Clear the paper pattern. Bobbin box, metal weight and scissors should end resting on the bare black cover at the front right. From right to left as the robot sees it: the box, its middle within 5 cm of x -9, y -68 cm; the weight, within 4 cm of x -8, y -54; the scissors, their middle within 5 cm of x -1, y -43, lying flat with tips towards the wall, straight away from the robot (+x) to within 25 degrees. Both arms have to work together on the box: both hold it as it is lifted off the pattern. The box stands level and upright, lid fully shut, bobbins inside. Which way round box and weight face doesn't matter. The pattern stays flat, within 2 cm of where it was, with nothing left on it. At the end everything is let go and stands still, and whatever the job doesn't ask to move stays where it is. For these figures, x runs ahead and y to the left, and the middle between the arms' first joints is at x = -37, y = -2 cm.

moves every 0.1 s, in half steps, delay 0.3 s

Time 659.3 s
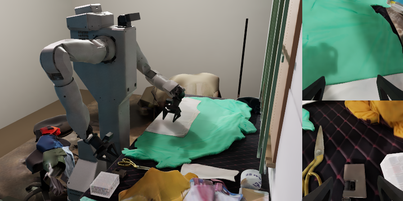C520 R453700570576556466459500409059e387568561 L526693679461564434414499550071e498661812

hold
hold
hold
hold
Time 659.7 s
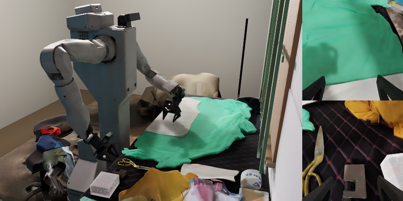C520 R453700570576555466459500409059e387568561 L526693679461564434414499550071e498661812

hold
hold
hold
hold
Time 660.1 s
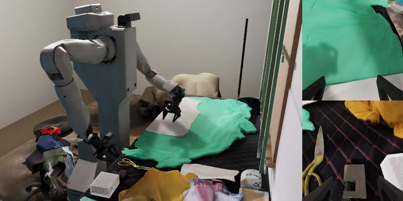C520 R453700570576555466459500409059e387568561 L526693679461564434414499550071e498661812

done
